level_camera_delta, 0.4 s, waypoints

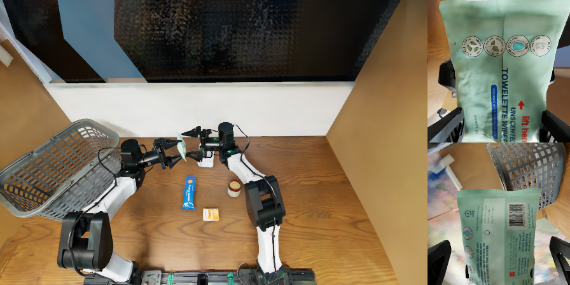R -118 609 500, -100 5 4, 3 94 -35, 96. L -136 595 463, 91 4 42, -10 -94 31, 65. Camera 916, 0 77 64, 100 0 0

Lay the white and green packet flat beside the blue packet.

R482500501499503500501 L500500500500500500489
